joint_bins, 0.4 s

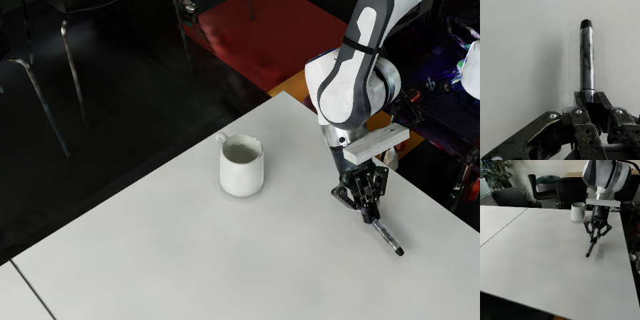R joints -19 34 9 -134 71 145 20, 451 26 33, 12 62 -78, 98 -19 0, 17. Camera 1177 410 1078, -45 -49 -75, -73 68 0

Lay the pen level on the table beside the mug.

128 131 128 130 129 129 126 0
